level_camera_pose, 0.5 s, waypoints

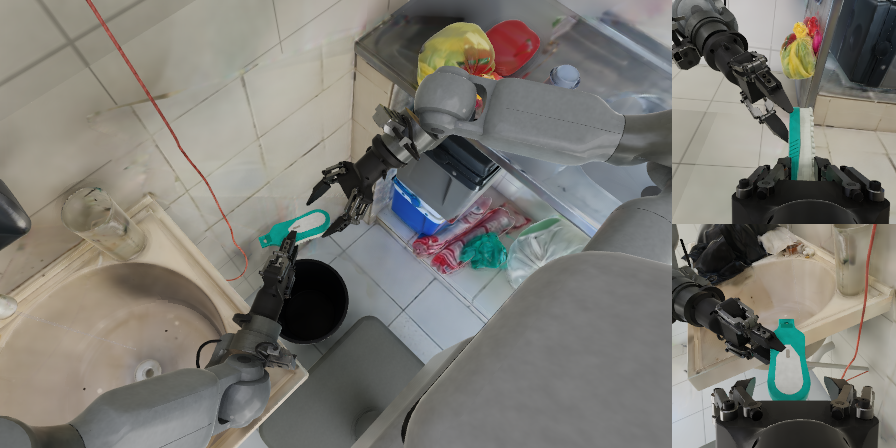R -35 731 317, -68 60 -42, -39 18 90, 79. L -76 746 288, 29 14 95, 8 98 -16, 25. Camera 871, 0 92 39, 100 0 0
R491683329432560458461518590079 L481686322529514595508598484025

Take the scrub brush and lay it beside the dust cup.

R488686327432560458461519590078 L481687322529514595508598483000
